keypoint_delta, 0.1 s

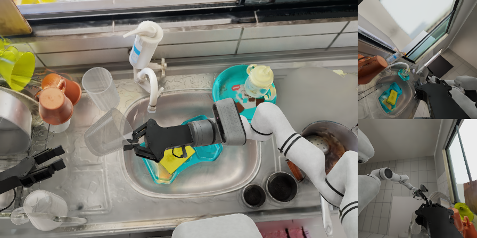R -104 618 167, -93 -27 -24, -24 -2 97, 6. L -235 602 136, 89 7 45, 35 -74 -58, 62. Camera 928, 0 94 34, 100 0 0

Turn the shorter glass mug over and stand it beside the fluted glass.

R508493499488537512492537500 L483481490501547509479544495
